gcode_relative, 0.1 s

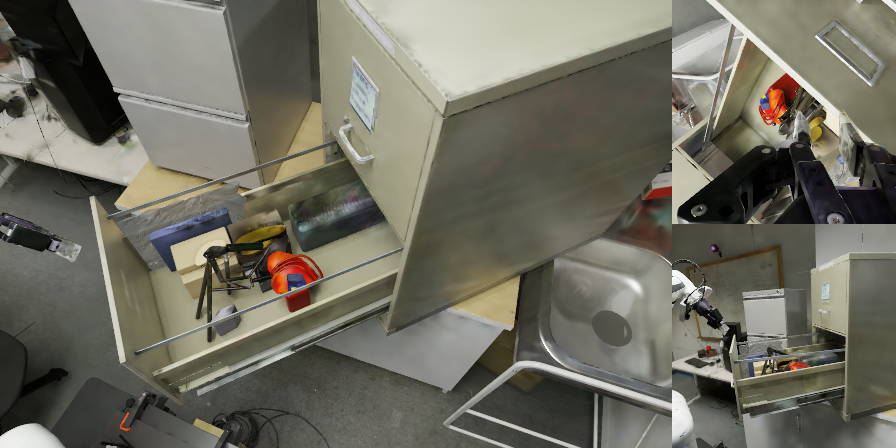R 317 89 478, 27 -59 -76, 22 81 -55, 32. Camera 156 -453 1107, 51 22 -83, 39 -92 -1

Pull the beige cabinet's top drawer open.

G91 G1 X10.4 Y-1.2 Z1.9 A2.3 B-2.3 C-3.4 S32.0
